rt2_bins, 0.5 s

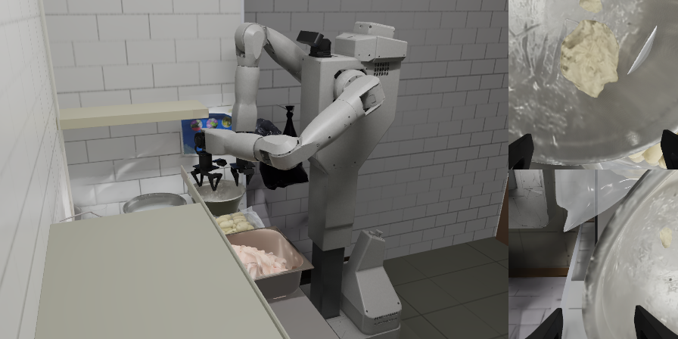R 406 -111 152, 1 0 -100, 100 -1 1, 49. L 581 -74 176, -1 6 -100, -43 90 6, 89. Camera 1023 1691 913, -33 -88 -34, -94 35 0

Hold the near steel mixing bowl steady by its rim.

0 127 128 115 128 129 130 235 122 126 60 145 115 129 3
